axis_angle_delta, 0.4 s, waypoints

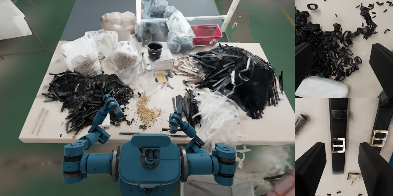R 354 -190 51, 0 4 -100, -100 -2 0, 34. L 458 231 136, 10 -19 -98, -88 -48 0, 60. Camera -148 22 1396, 51 -1 -86, 1 -100 1

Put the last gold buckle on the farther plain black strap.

right position: 15.0 3.1 0.8; rotation: 0.89 0.00 0.46 6.9; gripper: 3.4
left position: 0.0 0.0 0.0; gripper: 6.0
